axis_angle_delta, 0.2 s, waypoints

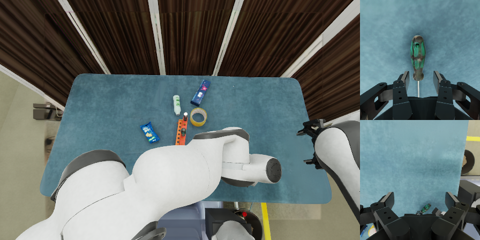R 352 -435 299, 0 0 -100, -100 -3 0, 85. L 326 -215 44, 17 23 -96, -76 65 2, 40. Camera 242 -18 848, 34 1 -94, 2 -100 0

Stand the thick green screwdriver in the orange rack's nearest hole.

left position: 0.3 -0.5 -1.9; rotation: -1.00 0.05 0.06 1.9; gripper: 4.0
